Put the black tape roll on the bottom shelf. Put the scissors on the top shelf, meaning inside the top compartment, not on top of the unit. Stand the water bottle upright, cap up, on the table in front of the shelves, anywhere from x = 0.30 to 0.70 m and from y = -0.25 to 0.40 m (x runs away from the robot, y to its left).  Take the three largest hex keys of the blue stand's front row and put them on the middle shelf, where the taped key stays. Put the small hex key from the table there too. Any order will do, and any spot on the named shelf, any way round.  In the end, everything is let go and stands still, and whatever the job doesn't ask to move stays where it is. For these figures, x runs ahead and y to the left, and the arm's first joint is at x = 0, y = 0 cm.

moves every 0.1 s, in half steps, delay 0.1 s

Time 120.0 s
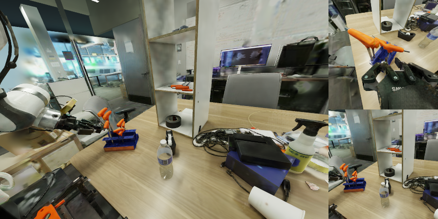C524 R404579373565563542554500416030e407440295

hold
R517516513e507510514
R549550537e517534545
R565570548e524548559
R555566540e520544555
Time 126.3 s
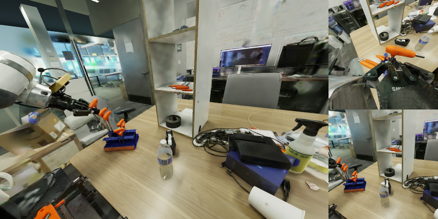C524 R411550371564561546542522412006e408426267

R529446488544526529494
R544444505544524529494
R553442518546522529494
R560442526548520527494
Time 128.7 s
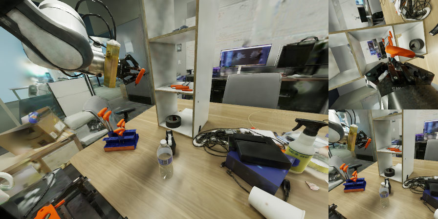C524 R476508387573527563465594500006e416424253

R585482594531514520494
R583486599530512522494
R583492601528512524494
R583500605526510526494
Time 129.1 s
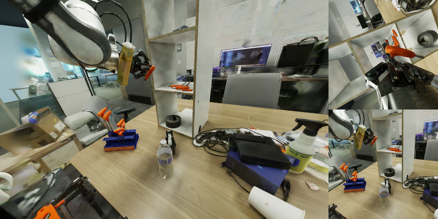C524 R488504395576524560457588518006e420425261

R583506607524508528494
R580516611520508531494
R576522615516506531494
R570534618512504533494
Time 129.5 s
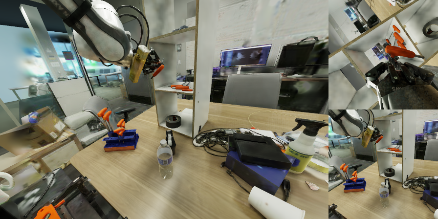C524 R499503404576527559447579531006e425428270

R564542622508502536494
R556554622505500538494
R550560623498496536494
R542568623494492534494
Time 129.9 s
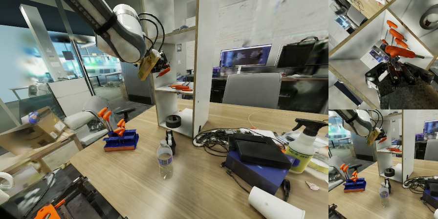C524 R507507415572538559435567536006e432433280

R538572624492490535494
R534576622492488535494
R532576622492486535494
R530578620492486535494
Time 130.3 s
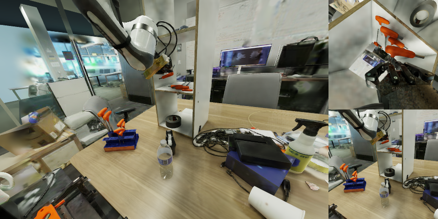C524 R511515426562553558423554533006e441441290

R528576618492486533494
R528576614494486534494
R531574606494488532494
R530562584496492524494
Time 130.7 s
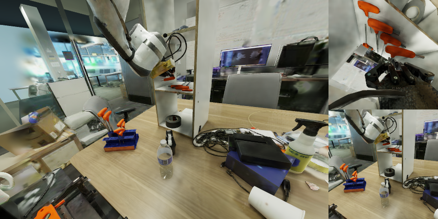C524 R513524439548565559413541526006e451452296

R529558574497494520494
R526556564497496518494
R522554559497496518494
R519548547499498514494
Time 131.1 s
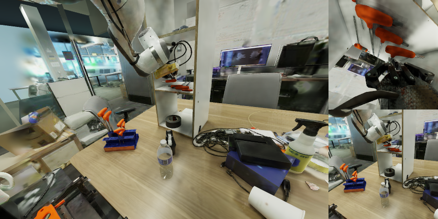C524 R516529446540570559409533523006e458462300

R521548537499498512494
R520548529499498508494
R518548525499498508494
R516546523498500506494
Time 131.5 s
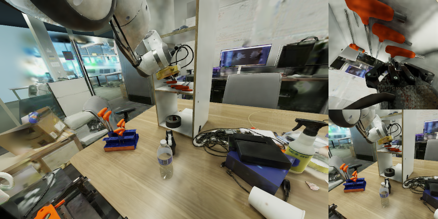C524 R517532450537571559407530522006e460468303

R513546521498500506494
R513546519496500506494
R511546519496500506494
R509540519496500506494
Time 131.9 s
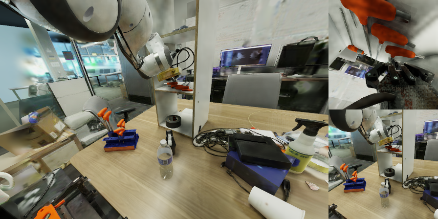C524 R518535451537572559407529522006e461471304

R507536518
R505532516
R503530514
R503530512
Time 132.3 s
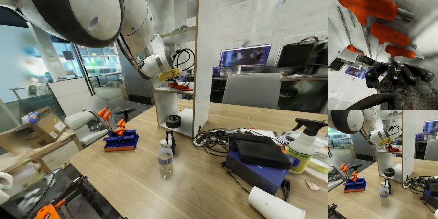C524 R519535452536572559407529522006e461472305

R503532512
R505526512
R507514512
R507504508
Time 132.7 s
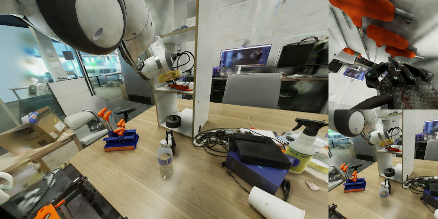C524 R518539453535573558406528521006e461475306

R504504504
R502504500
R500504498
R500504496
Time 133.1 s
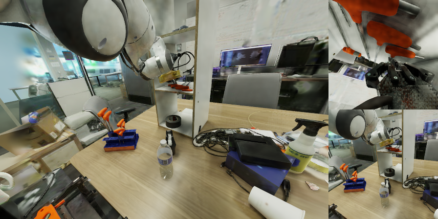C524 R519539454535573559406527522006e461477307

R498504494
R498504494
R498504494
R498504494
R498504494
R498504494
R498504494500500500524
R498504494500500500524
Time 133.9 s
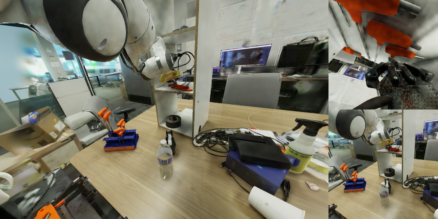C524 R519539454535573559406527522007e461477307

R498504494500500500523
R494504494500498500514
R483492483498498500506
R476478470
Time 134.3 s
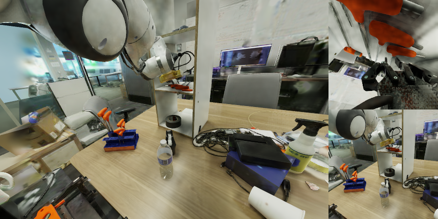C524 R520538454535573559406527522030e462476306

R467458450
R461438434502500500500
R460432418510500499500
R459432405516500499500
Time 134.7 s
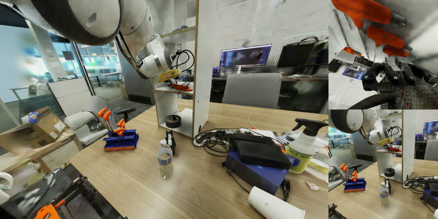C524 R516536450534573559406527520030e461470303

R455442395514500499500
R451452391510500499500
R443454392
R439450396
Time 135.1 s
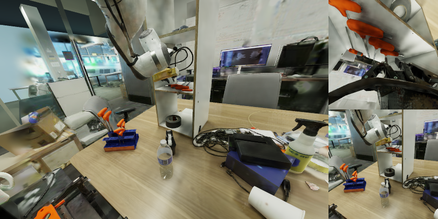C524 R509531439532570564405524521030e459456294

R435446400500504496500
R435442404500504494500
R436440408500504494500
R438440410500502494500
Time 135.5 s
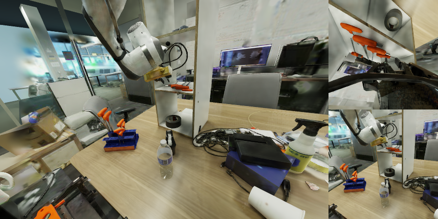C524 R500529427532571563405524521030e452445286

R438440412500502496500
R438440412500502496500
R440440420
R443444430502502496500
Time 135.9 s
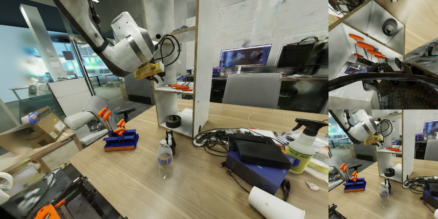C524 R492525416533573560406526520030e443436279

R450446441502502496500
R465452460
R474454470
R478456477
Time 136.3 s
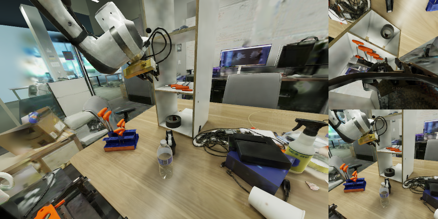C524 R485523408534574558406526521030e435430272

R481456481504498496500
R481456487504498496500
R483454489506498496500
R485454491506498494500
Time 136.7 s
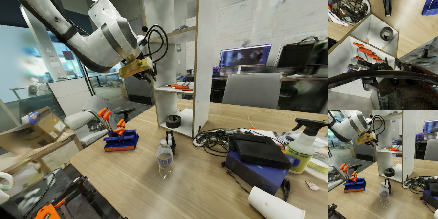C524 R482522404533575557406526522030e432429270

R485456491506498494500
R485456493506498494500
R488456499506498496500
R492456505506496496500
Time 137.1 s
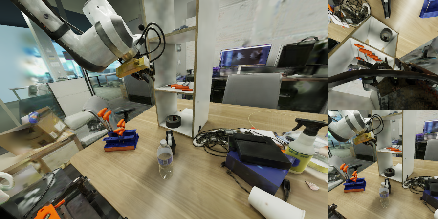C524 R480522401534575556406526522030e429427268

R497458508506496494500
R499460510508496493500
R499460510508498493500
R499460510508498493500
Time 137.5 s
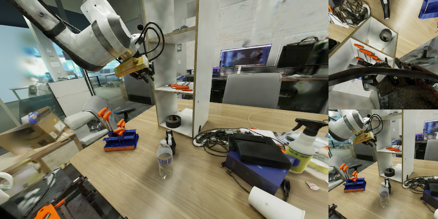C524 R480521401534576556406526521030e427427267

R499464510506498496500
R499474508504498496500
R500486506
R500496504
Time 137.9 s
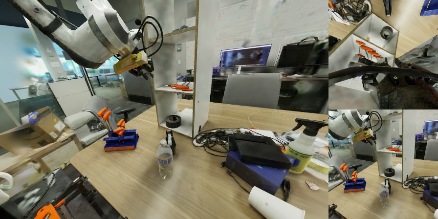C524 R479516401535573558406528521030e426426266

R502502504
R502502504
R502504504
R500504504
R500504504
R500504504
R500504504
R500502504
R500502504
R500500504
